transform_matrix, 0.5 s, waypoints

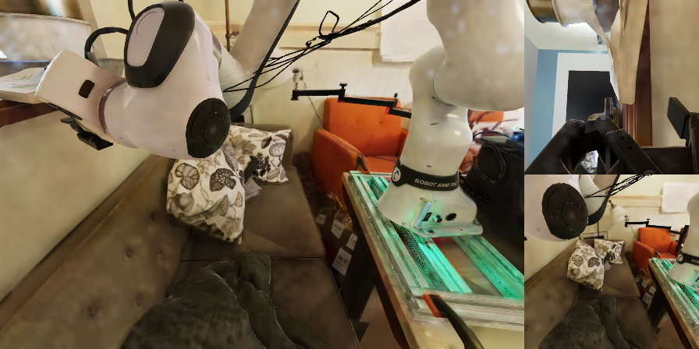R 736 138 0, 93 -35 -1, -2 -2 -100, 56. Camera 329 484 78, 10 -86 -50, -99 -12 0
matrix: -0.355 -0.017 0.935 0.736 -0.935 -0.021 -0.355 0.138 0.026 -1.000 -0.008 0.000; gripper: 0.056

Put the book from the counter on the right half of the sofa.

matrix: -0.351 -0.016 0.936 0.817 -0.936 -0.019 -0.351 0.112 0.024 -1.000 -0.009 0.003; gripper: 0.051
